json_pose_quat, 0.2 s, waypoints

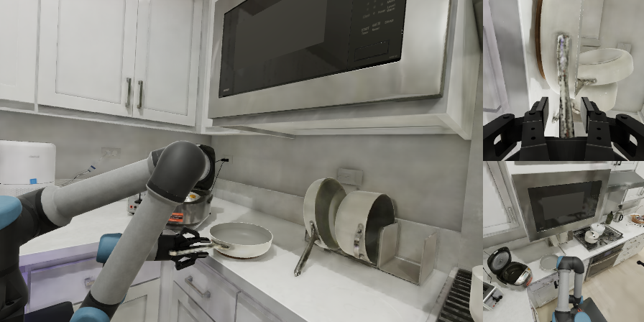R 504 -72 62, 96 -26 -13, 14 2 99, 34. Camera 60 -701 386, 68 73 -4, 73 -68 7
{"arm": {"position": [0.504, -0.072, 0.062], "rotation": [0.535, 0.584, 0.473, 0.386], "gripper": 0.034}}

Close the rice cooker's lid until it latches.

{"arm": {"position": [0.504, -0.072, 0.061], "gripper": 0.042}}
